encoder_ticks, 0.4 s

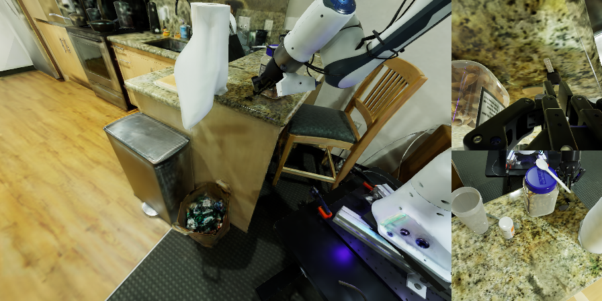R joints -8 -3 21 -144 -64 173 77, 534 178 44, 60 2 -80, 1 100 3, 12. Camera 20 599 325, 64 -38 -67, -46 -88 6
1962,2011,2288,407,1317,4022,2921,12

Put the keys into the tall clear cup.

1936,2000,2247,371,1258,4163,2773,24
